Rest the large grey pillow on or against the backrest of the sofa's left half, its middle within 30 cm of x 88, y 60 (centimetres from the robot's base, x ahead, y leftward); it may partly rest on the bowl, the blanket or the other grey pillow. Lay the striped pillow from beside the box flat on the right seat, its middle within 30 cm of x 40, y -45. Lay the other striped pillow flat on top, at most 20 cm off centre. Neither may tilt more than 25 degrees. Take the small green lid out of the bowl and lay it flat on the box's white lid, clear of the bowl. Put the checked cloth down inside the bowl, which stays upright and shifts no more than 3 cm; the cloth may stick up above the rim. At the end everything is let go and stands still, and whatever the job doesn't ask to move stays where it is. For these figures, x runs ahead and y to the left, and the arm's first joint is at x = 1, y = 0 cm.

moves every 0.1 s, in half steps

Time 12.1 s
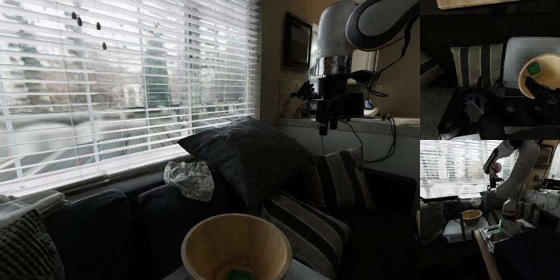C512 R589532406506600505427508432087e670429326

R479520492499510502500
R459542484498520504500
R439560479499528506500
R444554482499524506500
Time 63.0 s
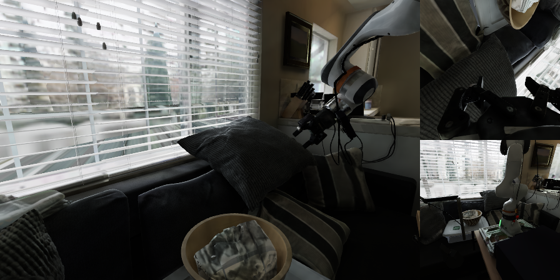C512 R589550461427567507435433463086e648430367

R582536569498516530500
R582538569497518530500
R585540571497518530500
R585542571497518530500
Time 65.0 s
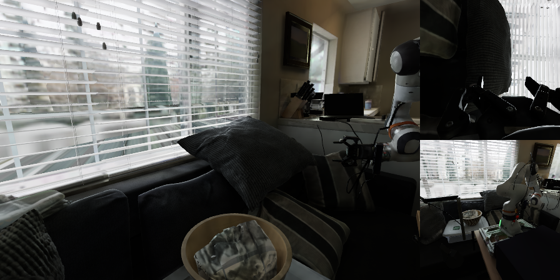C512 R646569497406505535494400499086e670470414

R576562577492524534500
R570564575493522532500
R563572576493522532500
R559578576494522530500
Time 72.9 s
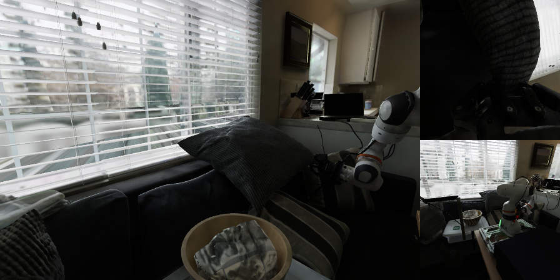C512 R636591538422477558533406506035e673515422

R500492500
R498494499
R496494498
R496494498
R496496498
R496496498
R496496498
R488452492505498494490
R482408487511498487490
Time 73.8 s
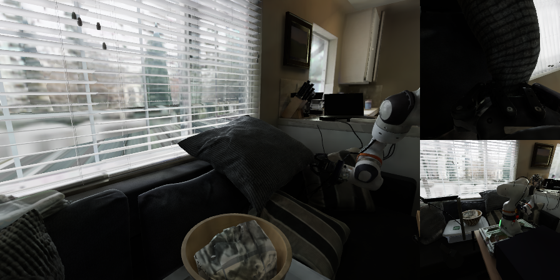C512 R636590538422477558533406506035e673515422

R474368480515496478490
R467342472518496473490
R460336463517498470490
R458344455513498469490
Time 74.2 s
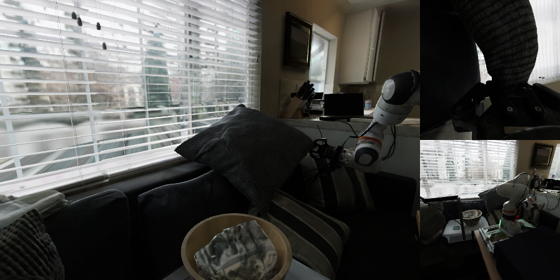C512 R634570539419477554525403496036e673498422

R455356447512500466490
R455364442511500463490
R457368439512500461490
R458366437514500462490
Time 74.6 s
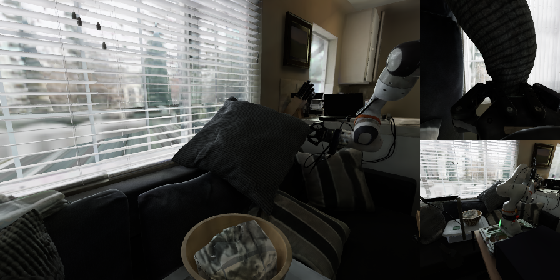C512 R627548536416484551512401490036e669475417

R459366433515500461490
R458370430514500458490
R452378425513500455490
R448384421514500453490
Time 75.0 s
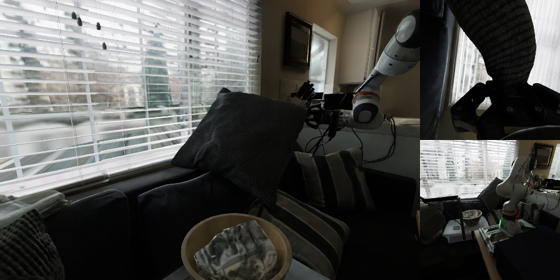C512 R618523531413494549497402481036e663454404

R443392416513500451490
R440398413514500449490
R437404411515500447490
R435404410515498447490
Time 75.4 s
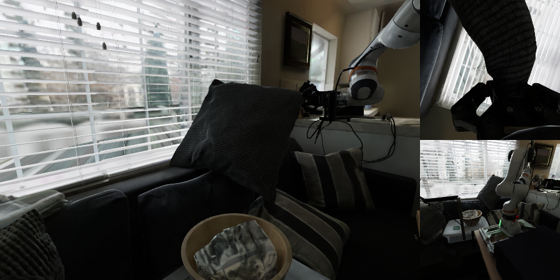C512 R608505522412507547478406474034e657440388

R434408412516498450490
R435408415515498452467
R434410416514496453468
R432412417514496453469
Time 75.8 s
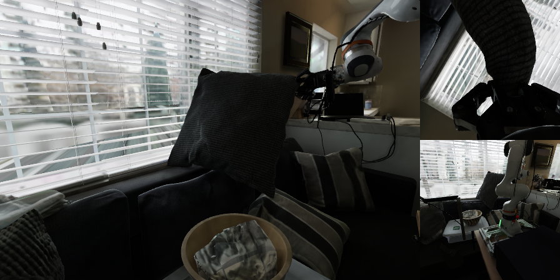C512 R595487511413521544462414466031e652431371

R431420419517496452469
R431426423519496452490
R432432426519494452490
R432434431521494452490
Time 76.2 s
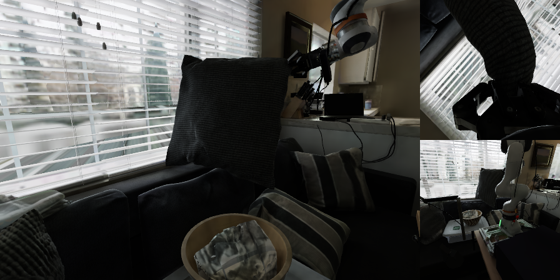C512 R581472499415534540450425458028e651427358

R432432435522492455490
R432428440524494456490
R460450467519498467490
R487472496514502480490
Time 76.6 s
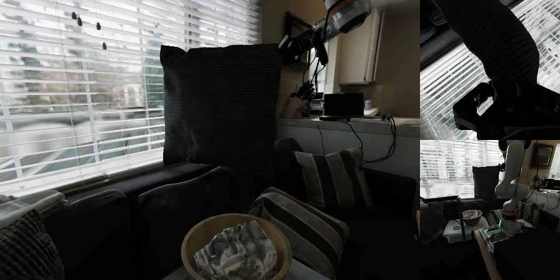C512 R569463488419545537442437449027e650426349

R511492519512506488490
R525502530508508493490
R527502531508508493490
R527502531508508493490
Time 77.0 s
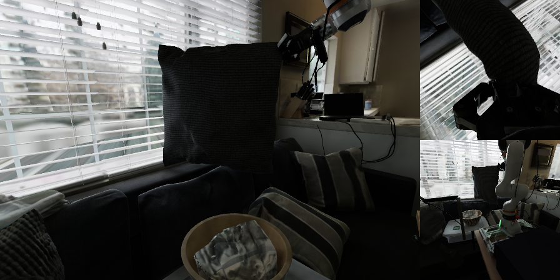C512 R568462487420546537440439448026e650426348

R523500529510508494490
R517496524509506495490
R512494517506504496490
R505494512
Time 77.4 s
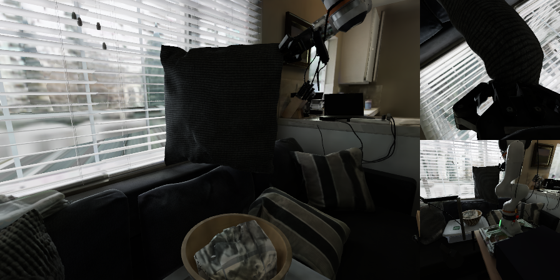C512 R570462489422547541437441449027e650426349

R501494507
R498496504
R496496503
R497498501
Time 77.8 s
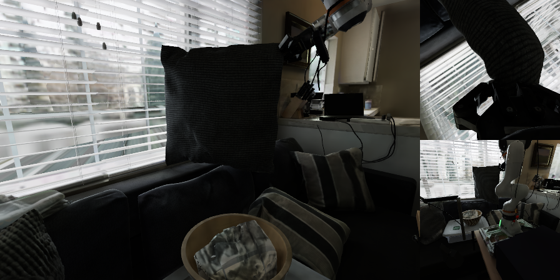C512 R571462490423548542437442448027e650426349

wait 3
R478484480503496495490
R458470464505492489490
R442458447505488485490
R450466448502492487490
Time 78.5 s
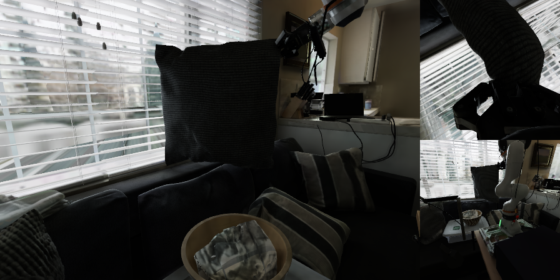C512 R565457488423550541436448443027e650426349

R449468441500492487490
R446468433498492486490
R441464426499490484490
R451472436497492487490
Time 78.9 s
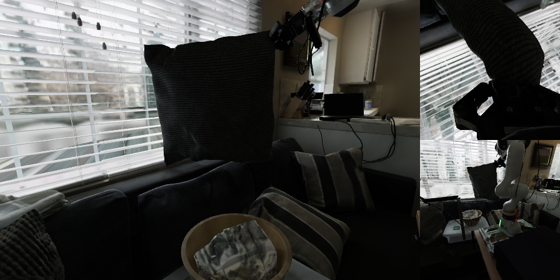C512 R558452482425553540435456438027e649426347

R449476431495490487490
R449478428495490487490
R440476417495488484490
R454484426493490488490
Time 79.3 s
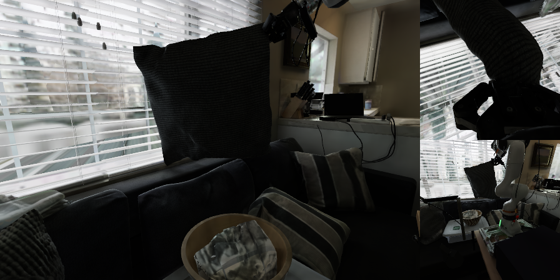C512 R550447476427557539436463433027e649426346

R452486421493488488490
R449488417491486487490
R442486409492486485490
R452490421491488487490
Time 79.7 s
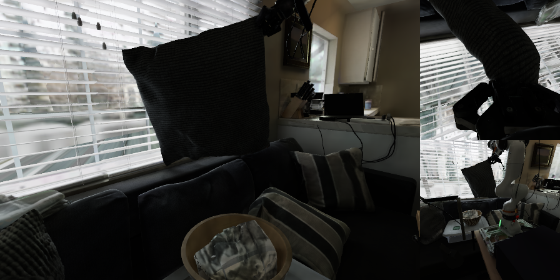C512 R542444468429560536438470428027e648426344

R451492418491488487490
R448494416493488488490
R442492409494486486490
R452496421493490488490
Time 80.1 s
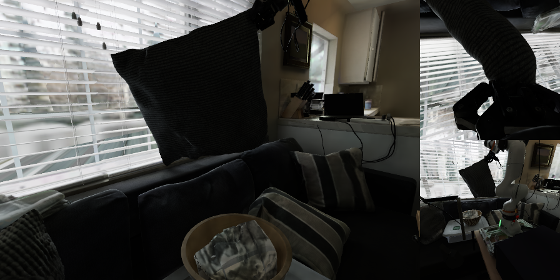C512 R533441458430564533442477422027e647426344

R450496420493488488490
R449498419493488488490
R442498414494488486490
R453498428493490488490
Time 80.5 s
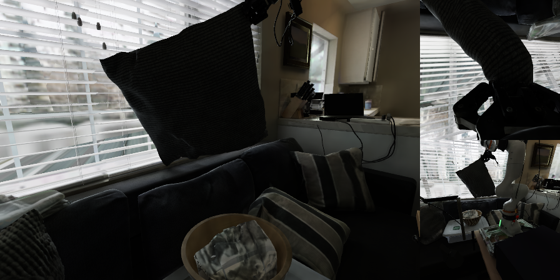C512 R526440450432566531445482418026e646426343

R449500426492490489490
R447502422494490490490
R440504414495490488490
R449506426494492490490
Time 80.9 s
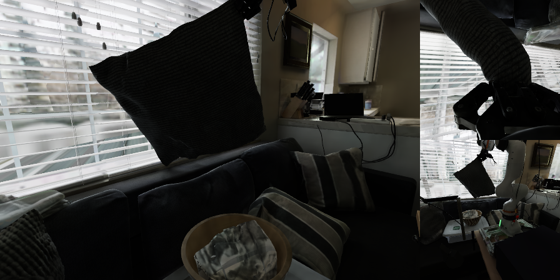C512 R518439441433568530450489414026e645426343

R448508421493494492490
R445512417493494492490
R438514409495492491490
R449512423495494493490
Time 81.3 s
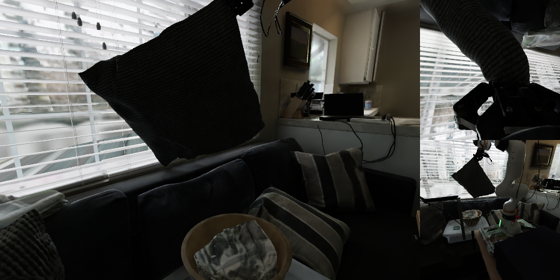C512 R510440432435570529454494412026e644427343

R447514422496494496490
R443516421497496496490
R435518415499496497490
R445516426
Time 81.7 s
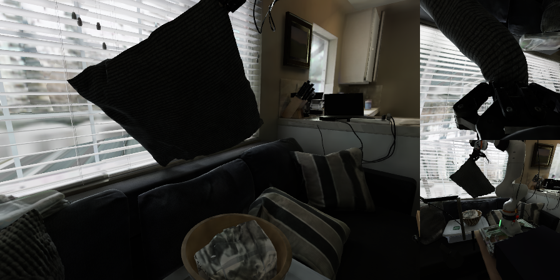C512 R503441423435570529457498410026e643427343

R446518424497498501490
R444522423499498502490
R439526416502498501490
R450526429
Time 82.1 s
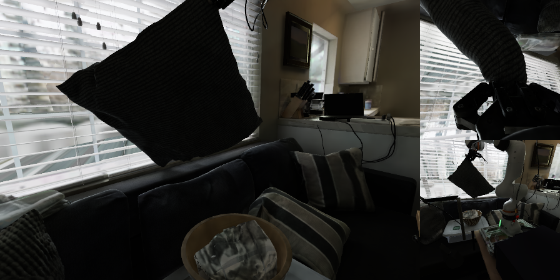C512 R495442414434569530460501409027e641427343

R452528425500500500490
R451530422502500501490
R446534415504500502490
R455532429
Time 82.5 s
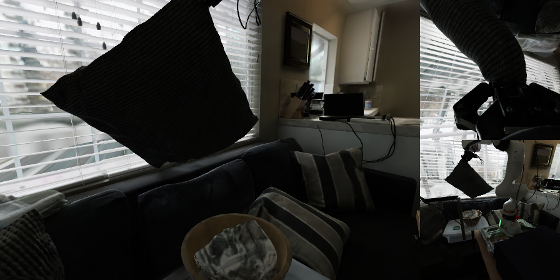C512 R488445404434568532461506408027e640427343

R454534426503500504490
R452536425503500504490
R447540418505500503490
R458534430
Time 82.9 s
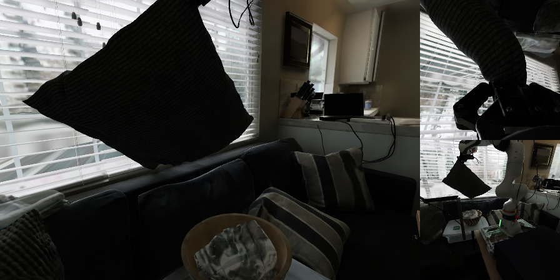C512 R481448395433565534463510408027e637428344

R458536428503500504490
R456538427504498504490
R449544417507498504490
R460538431
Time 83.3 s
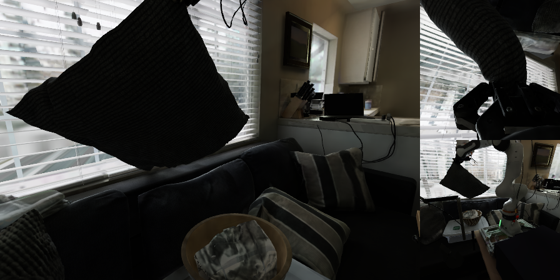C512 R475452386431563537465516408027e635428346

R461542430503498504490
R459542429504498506490
R454548422506498505490
R463540435
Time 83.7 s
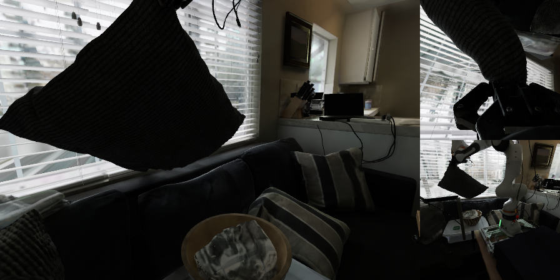C512 R470456378430560539466520408027e632429348

R462542432502498505490
R462544432504498506490
R457550421507498508490
R465542436504498506490
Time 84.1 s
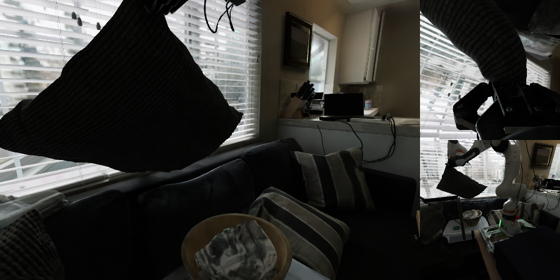C512 R465463368427555541468526409028e628431350

R467544435504500506490
R468546438505500507490
R464554429508500506490e457520519
R471544441504502504490e463518517
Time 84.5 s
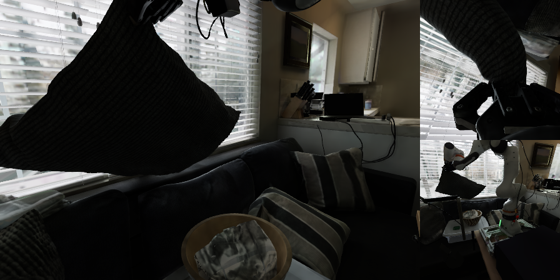C512 R461469360425551543470531410028e624432352

R471546441504502506490
R469546440505502509490
R466554430508500511490
R471544441505500507490
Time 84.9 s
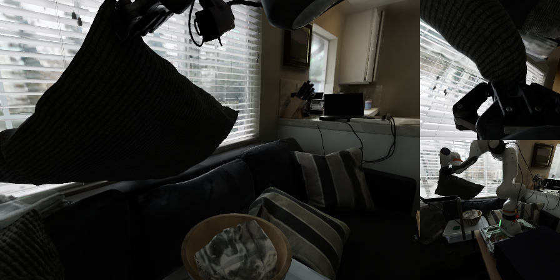C512 R457478351424546545471537412029e618435353

R472544439507500508490
R470544438508500511490
R466550430510500512490
R471538441506500510490
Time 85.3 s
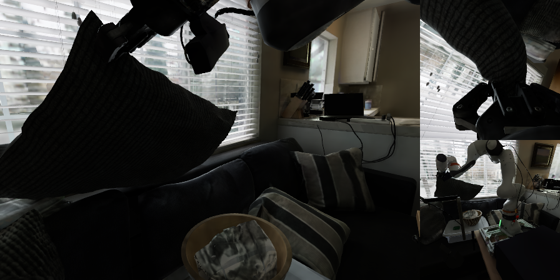C512 R454486343422542547471542414029e612438353

R472538439507500512490
R472542435509498513490
R471558423512496512490
R477552433507498508490
